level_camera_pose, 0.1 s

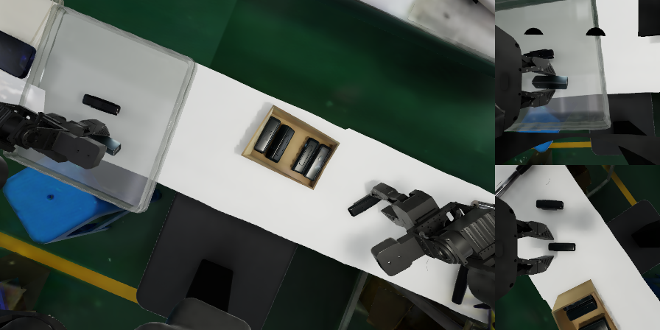R 323 659 -123, 1 100 0, -55 0 84, 44. L -380 669 25, 0 100 0, -48 0 -88, 39. Camera 718, -1 100 -5, 100 1 0
R581665219501600500445500584044 L405667256500600500452500412039

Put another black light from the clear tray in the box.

R582666219501600501446500584044 L405667256500600500452500412000
